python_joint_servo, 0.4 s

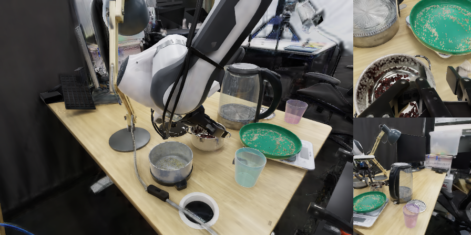R joints 27 43 1 -100 -31 99 -27, 488 101 84, -28 -73 -63, -94 35 1, 35. Camera 209 526 406, 66 -58 -49, -67 -74 -2
arm.servo_j([0.466, 0.750, 0.009, -1.743, -0.550, 1.731, -0.463])
arm.gripper.move(0.035)

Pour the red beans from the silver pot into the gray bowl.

arm.servo_j([0.467, 0.808, 0.006, -1.715, -0.553, 1.775, -0.442])
arm.gripper.move(0.036)
